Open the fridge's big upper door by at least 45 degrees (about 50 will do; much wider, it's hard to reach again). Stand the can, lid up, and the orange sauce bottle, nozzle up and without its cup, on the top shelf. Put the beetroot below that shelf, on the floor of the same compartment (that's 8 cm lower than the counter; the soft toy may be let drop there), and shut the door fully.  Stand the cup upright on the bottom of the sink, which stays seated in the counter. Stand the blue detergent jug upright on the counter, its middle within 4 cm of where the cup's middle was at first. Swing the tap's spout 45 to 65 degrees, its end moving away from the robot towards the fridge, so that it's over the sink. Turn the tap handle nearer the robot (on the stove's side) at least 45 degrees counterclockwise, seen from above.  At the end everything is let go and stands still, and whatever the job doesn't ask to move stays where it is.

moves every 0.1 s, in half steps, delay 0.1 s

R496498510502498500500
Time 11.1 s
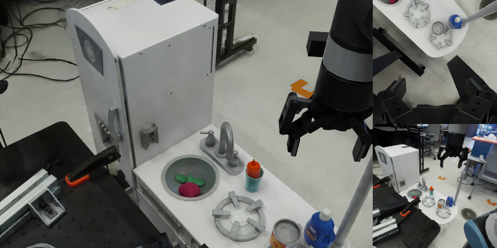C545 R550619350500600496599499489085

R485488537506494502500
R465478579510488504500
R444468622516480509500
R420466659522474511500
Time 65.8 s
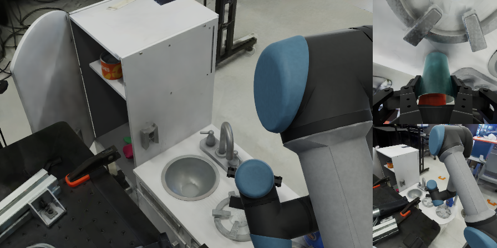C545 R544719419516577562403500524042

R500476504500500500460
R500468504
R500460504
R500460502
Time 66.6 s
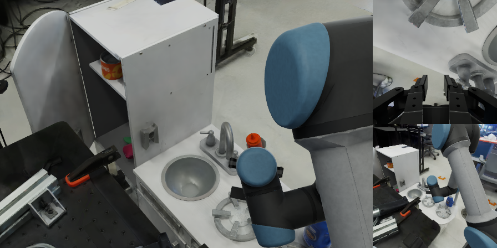C545 R544709420516577562403500524010

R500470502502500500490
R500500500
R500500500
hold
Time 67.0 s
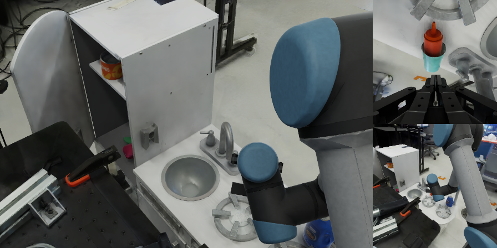C545 R544708419516577562403500524001

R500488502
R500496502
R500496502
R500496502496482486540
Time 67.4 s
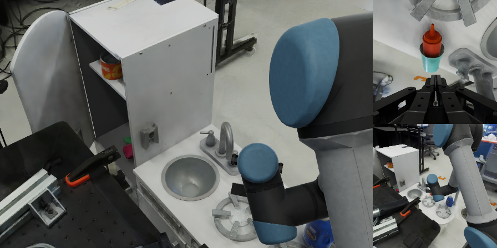C545 R544707420516577562403500524001

R500496502493466472540
R500496502486436447540
R500496502484420433540
R498496502481406423534
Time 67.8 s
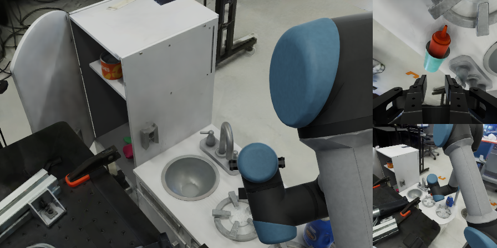C545 R545707420516577562404528491040

R498496502481404423522
R498496502481406423510
R498494504481404423500
R498494502483406425500
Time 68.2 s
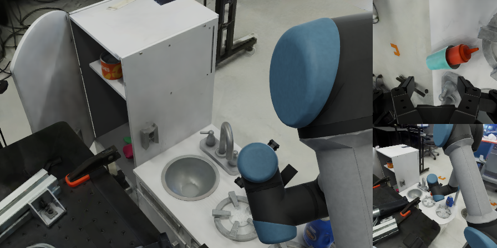C545 R544707420516577562449560439062

R498496502481406423500
R498496502483406423500
R500498502481406423500
R500498502481404423500
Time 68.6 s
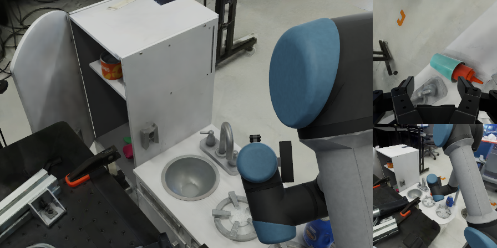C545 R544706420516576563524559422062

R500498502481406423500
R500498502481404423500
R500500500481406423500
R498500500484422437500
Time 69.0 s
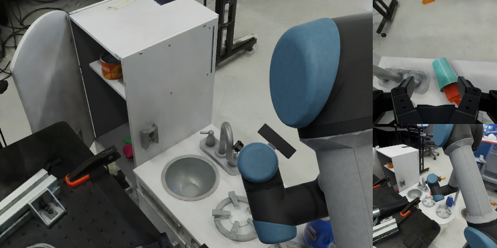C545 R544706420516577562584523451062

R498498500488440452500
R500498500493470476500
R500498500496488490500
hold
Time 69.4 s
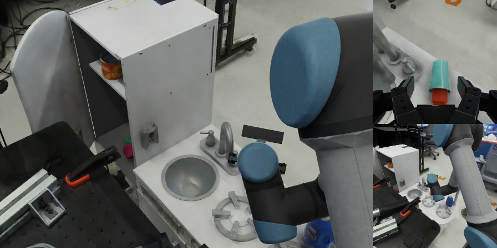C545 R544707420516577562597501474062

hold
R498496502
R498496502
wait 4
R502510500498500500500
R504524500496502498500
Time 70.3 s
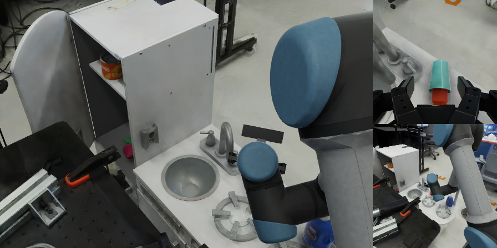C545 R543707420516577562597501474062

R504534500494504498500
R504538498492504498500
R504538496492504498500
R504540496492504496500
